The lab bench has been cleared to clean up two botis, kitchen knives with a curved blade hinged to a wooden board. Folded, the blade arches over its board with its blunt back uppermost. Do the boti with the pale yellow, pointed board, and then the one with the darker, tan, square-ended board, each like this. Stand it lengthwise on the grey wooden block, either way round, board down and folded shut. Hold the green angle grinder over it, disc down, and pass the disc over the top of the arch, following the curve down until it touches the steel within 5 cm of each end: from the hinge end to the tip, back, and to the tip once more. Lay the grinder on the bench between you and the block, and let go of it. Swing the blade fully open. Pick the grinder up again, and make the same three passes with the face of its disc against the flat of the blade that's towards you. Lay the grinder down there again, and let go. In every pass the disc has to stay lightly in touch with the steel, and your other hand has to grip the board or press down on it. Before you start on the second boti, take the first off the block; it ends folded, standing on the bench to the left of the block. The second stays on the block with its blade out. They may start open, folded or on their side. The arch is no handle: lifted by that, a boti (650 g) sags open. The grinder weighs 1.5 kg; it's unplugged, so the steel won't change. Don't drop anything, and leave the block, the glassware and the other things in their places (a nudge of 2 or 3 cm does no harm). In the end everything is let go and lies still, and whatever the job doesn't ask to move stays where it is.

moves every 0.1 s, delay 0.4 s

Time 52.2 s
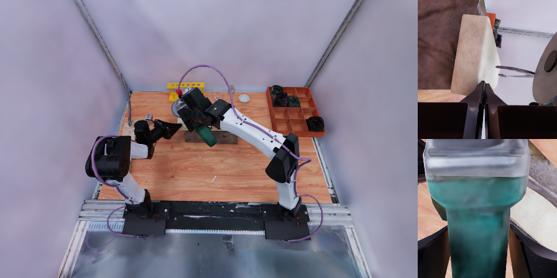C561 R483661364461571559580494560063 L462682375559521578514402516000

R481503497498494505490 L500532492487500502500
R486501498499495504490 L500532492487500502500
R490499499499497504490 L500532492487500502500
R493498499499498503490 L500532492487500502500
R497497500499499503490 L500532492487500502500
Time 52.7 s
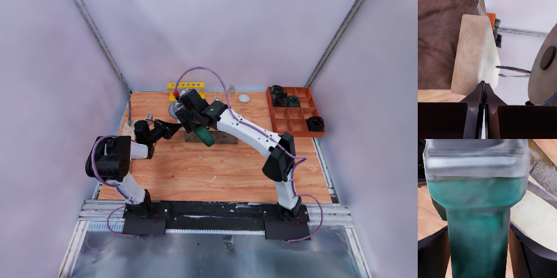C561 R480663364460571558578493562063 L462682375559521578514402516000

R500495501499501502490 L500532492487500502500
R503494501499502502490 L500532492487501502500
R502493499 L500532492487501502500
R505492498498502502490 L500532492487501502500
R509491498498503501490 L500532492487500502500
R512489497498503501490 L500532492487500502500
R516488497498504500490 L500532492487500502500
R519486496498504500490 L500532492487500502500
R522485496498505500490 L500532492487500502500
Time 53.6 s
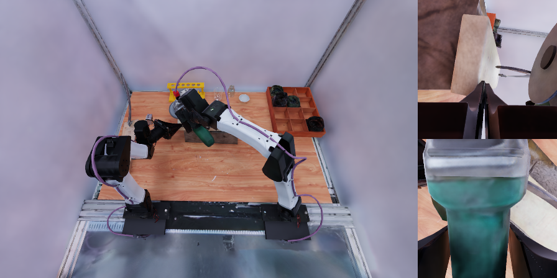C561 R480663365460571559579494561063 L462682375559521578514402516000

R526483495498506499490 L500532492487500502500
R528483495498506499490 L500532492487501502500
R526484496499506499490 L500532492487500502500
R526486497499506500490 L500532492487500502500
R525488497499506500490 L500532492487500502500
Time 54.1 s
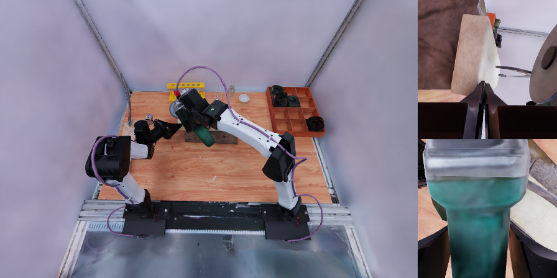C561 R481662364461571559580495560063 L462682375560521578514402516000

R524490496498505500490 L500532492487500502500
R524493495498505500490 L500532492487500502500
R522495493498504500490 L500532492487500502500
R520496492498503501490 L500532492487500502500
R519497492497503501490 L500532492487500502500
